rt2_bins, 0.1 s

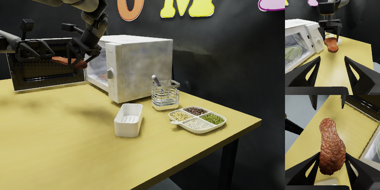R 402 65 188, -37 43 -82, 81 58 -6, 66. L 318 169 211, 56 -79 -25, -81 -58 0, 69. Camera 176 -694 332, 53 78 -33, 83 -56 0

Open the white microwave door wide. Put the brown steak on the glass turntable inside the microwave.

0 128 128 128 128 128 128 182 128 126 128 127 127 128 60
